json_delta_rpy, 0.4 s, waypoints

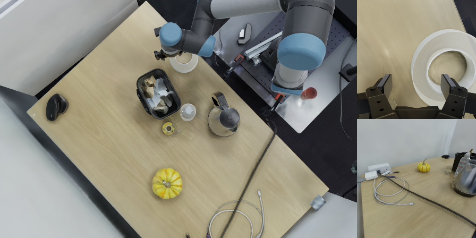R 358 -339 77, 0 -1 -100, -87 49 -1, 62. Camera 598 -60 1476, -5 -5 -100, -70 71 0

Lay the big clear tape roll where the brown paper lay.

{"arm": {"position": {"x": -2.5, "y": 5.9, "z": -49.5}, "rotation": {"roll": 0.4, "pitch": 0.3, "yaw": -0.1}}}
